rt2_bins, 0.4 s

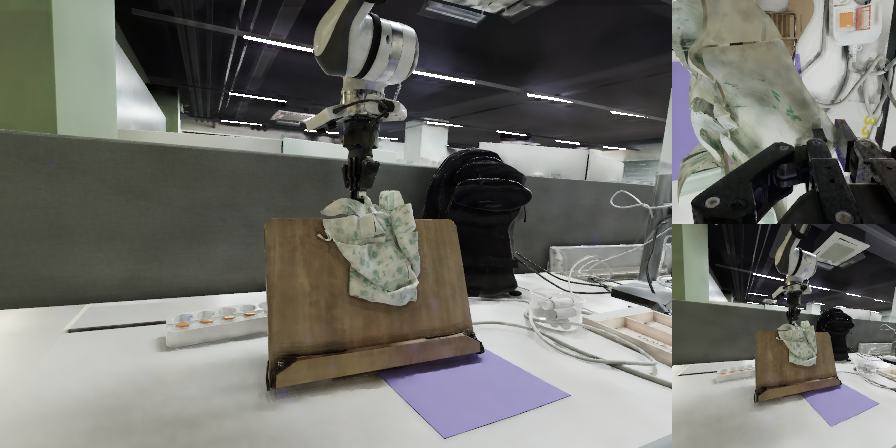R 671 14 280, -2 1 -100, 100 -2 -2, 15. Camera 50 318 309, 92 -38 -11, -38 -92 5

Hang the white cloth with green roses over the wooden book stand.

0 129 128 113 128 128 128 255
